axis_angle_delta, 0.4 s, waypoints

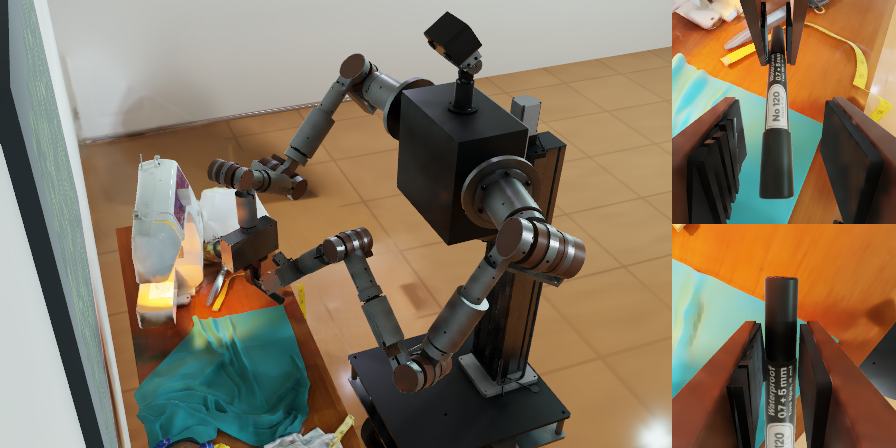R 581 -82 104, -1 2 -100, -92 -39 0, 14. L 543 -2 145, 27 -66 -70, -93 -37 0, 33. Base. Camera 934 1397 1297, -30 -77 -56, -93 36 0

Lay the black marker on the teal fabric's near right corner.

right position: -0.2 0.2 0.0; rotation: 0.39 -0.06 -0.92 0.5; gripper: 0.0
left gripper: 3.3
base: 0.0 0.0 0.0
